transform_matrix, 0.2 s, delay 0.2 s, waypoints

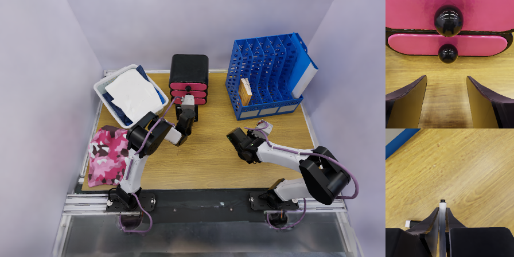R 260 -246 63, 68 -50 -54, -59 -80 -1, 9. L 462 61 39, 97 -6 -25, -5 -100 3, 57. Camera -170 42 962, 49 0 -87, -1 -100 0
right matrix: 0.428 -0.595 0.680 0.260 -0.325 -0.804 -0.498 -0.246 0.843 -0.008 -0.538 0.063; gripper: 0.009
left matrix: 0.247 -0.055 0.968 0.462 0.013 -0.998 -0.060 0.061 0.969 0.027 -0.246 0.039; gripper: 0.057

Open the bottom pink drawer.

right matrix: 0.428 -0.598 0.678 0.260 -0.324 -0.802 -0.502 -0.247 0.844 -0.005 -0.537 0.063; gripper: 0.001
left matrix: 0.236 -0.052 0.970 0.477 0.021 -0.998 -0.059 0.060 0.972 0.035 -0.234 0.036
